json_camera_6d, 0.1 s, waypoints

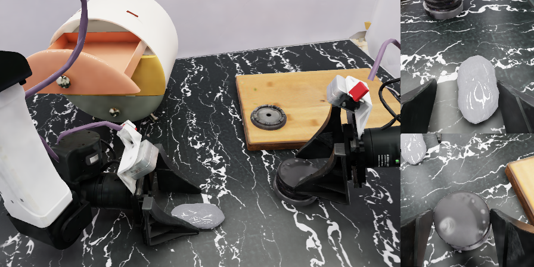R 169 56 474, -89 8 45, 30 -65 70, 69. L -14 122 481, 100 4 1, -2 67 -74, 74. Camera 433, -6 -73 -68
{"right": {"position": [0.169, 0.056, 0.474], "rotation": [-0.352, -0.757, -0.550, 0.296, -0.648, 0.702], "gripper": 0.069}, "left": {"position": [-0.014, 0.122, 0.481], "rotation": [0.036, -0.744, -0.668, -0.022, 0.667, -0.745], "gripper": 0.074}}

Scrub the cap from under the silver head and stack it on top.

{"right": {"position": [0.169, 0.056, 0.474], "rotation": [-0.352, -0.760, -0.546, 0.303, -0.644, 0.702], "gripper": 0.055}, "left": {"position": [-0.017, 0.128, 0.470], "rotation": [0.037, -0.734, -0.678, -0.078, 0.675, -0.734], "gripper": 0.074}}
